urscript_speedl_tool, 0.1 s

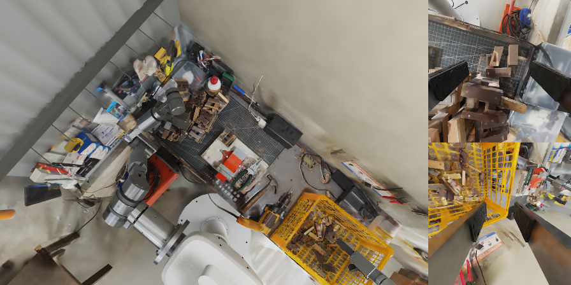R 517 1192 -232, -38 77 52, -65 -62 44, 40. L -218 1434 294, -14 95 -29, -90 -1 43, 94. Camera 1533, 0 99 15, 100 0 0

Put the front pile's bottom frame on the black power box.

speedl(in_tool([0.000, 0.000, 0.000, 0.00, 0.00, 0.00]), a=5) # right
rq_move(147) # right
speedl(in_tool([-0.009, 0.004, 0.050, 0.06, -0.08, 0.00]), a=5) # left
rq_move(0) # left
